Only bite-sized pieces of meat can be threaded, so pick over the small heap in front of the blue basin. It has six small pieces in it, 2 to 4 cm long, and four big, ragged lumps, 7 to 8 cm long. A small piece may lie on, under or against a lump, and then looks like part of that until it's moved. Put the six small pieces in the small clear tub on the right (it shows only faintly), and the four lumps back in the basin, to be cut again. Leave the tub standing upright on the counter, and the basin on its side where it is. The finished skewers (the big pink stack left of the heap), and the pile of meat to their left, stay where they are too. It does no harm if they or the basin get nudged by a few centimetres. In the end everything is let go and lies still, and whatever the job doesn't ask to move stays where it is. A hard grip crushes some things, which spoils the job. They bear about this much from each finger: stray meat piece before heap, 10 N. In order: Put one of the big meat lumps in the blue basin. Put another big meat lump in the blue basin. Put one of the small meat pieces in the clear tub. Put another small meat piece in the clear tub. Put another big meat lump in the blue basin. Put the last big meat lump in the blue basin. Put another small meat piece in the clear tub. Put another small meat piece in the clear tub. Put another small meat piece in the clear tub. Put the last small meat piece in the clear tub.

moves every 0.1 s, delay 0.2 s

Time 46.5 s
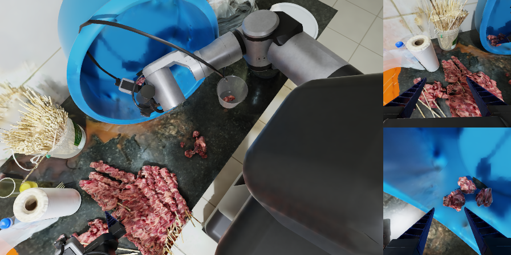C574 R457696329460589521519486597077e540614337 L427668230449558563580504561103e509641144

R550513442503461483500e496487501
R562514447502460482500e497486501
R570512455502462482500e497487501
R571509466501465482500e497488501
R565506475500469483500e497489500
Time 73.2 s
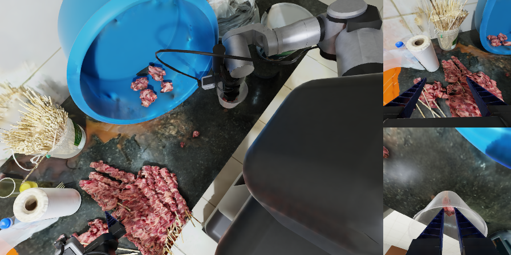C574 R535708345500600500497500600027e592616349 L427668230449558563580504561103e509641144

hold
R498481502e500491503
R496440503500501500500e502470508
R496411503e505454510
R499426501502498501500e505461506
R500467500e502482502
R500493500
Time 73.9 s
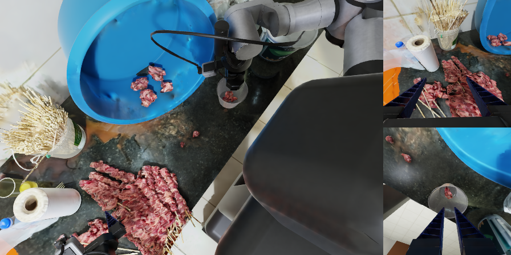C574 R535681345500600499497501600027e593606351 L427668230449558563580504561103e509641144

hold
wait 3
R495504496499500501500e496503500
R482514485497500502500e484512501
R465527469495500502500e466522501
R453535455494498501500e449526499
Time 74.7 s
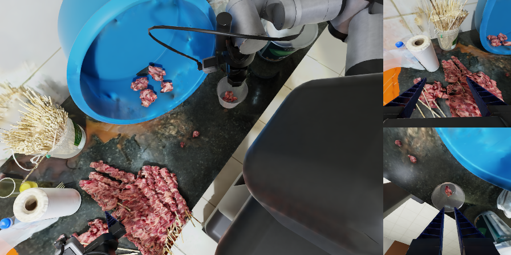C574 R532681342499600498496502600027e588605351 L427668230449558563580504561103e509641144

R449537445496495500500e438524494
R452536443499492499500e432519488
R459533446502490499500e433513482
R468528456505491499500e441506479
R477521468506492499500e453501480
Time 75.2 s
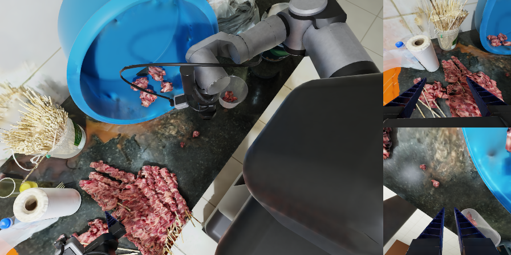C574 R508699315499600494487506599027e563615348 L427668230449558563580504561103e509641144

R486513483505494500500e471500486
R494505495503498500500e489500494
hold
hold
hold
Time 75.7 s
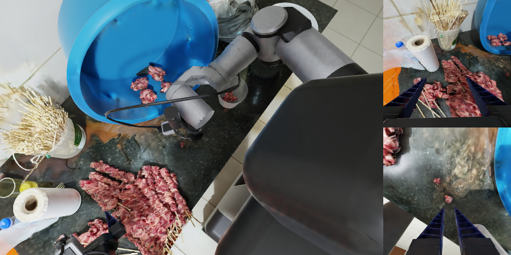C574 R502705307501600500479500598027e547616341 L427668230449558563580504561103e509641144

hold
R500506500500500500514
R500512500500500500514
R501516499499500500508
R501516498
R501514499
